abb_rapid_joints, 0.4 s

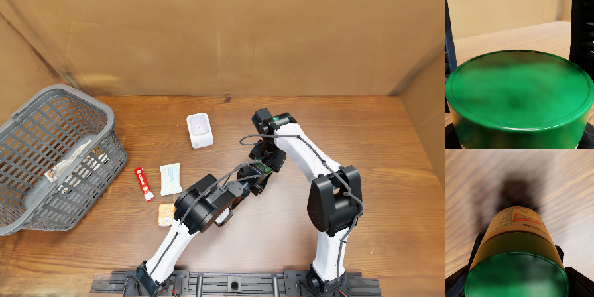R joints 20 121 100 -72 -1 54, 380 -111 82, -2 0 -100, -57 -82 1, 68. L joints -43 138 48 85 1 1, 376 -107 42, 72 -69 -8, -69 -72 0, 67. Camera 31 38 858, 47 1 -88, 0 -100 -1
T_ROB_R: MoveAbsJ [20.1,120.9,100.3,-71.9,-0.6,53.6], vmax, fine, tool0;
T_ROB_R: g_MoveTo 67.8;
T_ROB_L: MoveAbsJ [-42.7,138.3,48.2,85.5,0.8,0.6], vmax, fine, tool0;
T_ROB_L: g_MoveTo 66.9;

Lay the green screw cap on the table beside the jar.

T_ROB_R: MoveAbsJ [20.2,120.4,103.4,-74.9,-0.6,32.2], vmax, fine, tool0;
T_ROB_R: g_MoveTo 57.0;
T_ROB_L: MoveAbsJ [-42.7,138.3,48.2,85.4,1.0,0.6], vmax, fine, tool0;
T_ROB_L: g_MoveTo 57.6;
